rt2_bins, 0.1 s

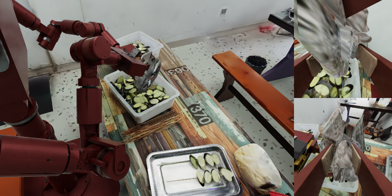R 449 -42 267, 77 29 -57, 34 -94 0, 27. L 439 -17 209, 32 -89 -34, -90 -39 19, 50. Camera 207 -660 751, 27 65 -71, 92 -39 -1

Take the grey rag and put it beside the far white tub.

0 128 128 128 128 128 128 255 127 128 128 128 128 127 227
